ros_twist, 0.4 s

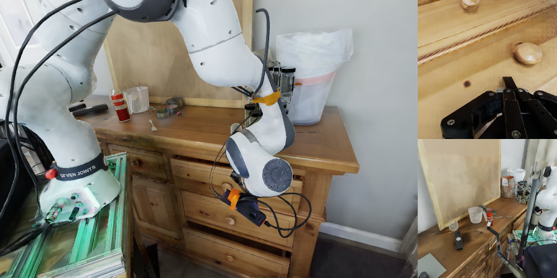R 480 -47 -157, 13 72 -68, -64 58 50, 1. Camera 201 -579 352, 26 85 -46, 94 -33 -8

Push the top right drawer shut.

twist: {linear: {x: 0.000, y: -0.001, z: 0.002}, angular: {x: -0.01, y: 0.00, z: -0.01}}
gripper: {position: 0.000}
